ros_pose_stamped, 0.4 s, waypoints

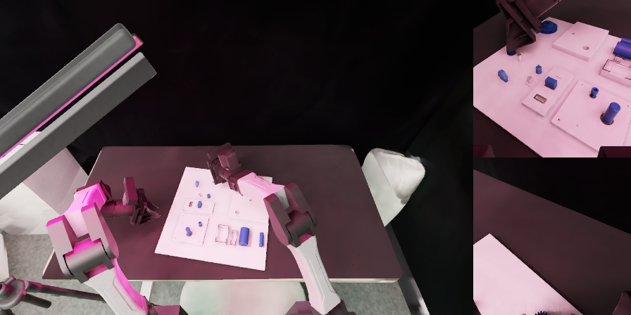R 541 64 34, 72 42 -55, 50 -87 0, 44. L 347 286 76, 33 -82 -48, -93 -38 0, 28. Camera -89 2 882, 65 -1 -76, -3 -100 -1
right_pose: {position: {x: 0.5407, y: 0.0638, z: 0.0342}, orientation: {x: -0.849, y: -0.228, z: -0.460, w: 0.124}}
right_gripper: {position: 0.0442}
left_pose: {position: {x: 0.3469, y: 0.2860, z: 0.0755}, orientation: {x: 0.713, y: -0.479, z: 0.423, w: 0.288}}
left_gripper: {position: 0.0283}

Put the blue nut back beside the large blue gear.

right_pose: {position: {x: 0.5382, y: 0.0715, z: 0.0313}, orientation: {x: -0.851, y: -0.233, z: -0.455, w: 0.123}}
right_gripper: {position: 0.0445}
left_pose: {position: {x: 0.3466, y: 0.2860, z: 0.0754}, orientation: {x: 0.713, y: -0.480, z: 0.423, w: 0.287}}
left_gripper: {position: 0.0286}
